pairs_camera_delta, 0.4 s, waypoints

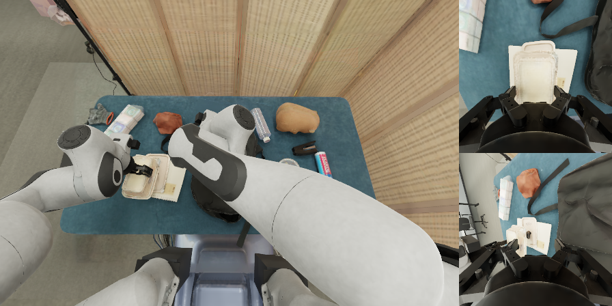R -155 -4 679, -58 24 78, 81 29 51, 85. L -360 80 714, -4 36 93, 99 11 0, 85. Camera 835, 1 -36 -93

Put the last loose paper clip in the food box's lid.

R: position x=+1 y=-2 z=+0 rotation rx=+0.3 ry=+0.0 rz=+0.2 grip=+1 | L: position x=+8 y=+17 z=+41 rotation rx=-0.1 ry=+0.3 rz=-1.1
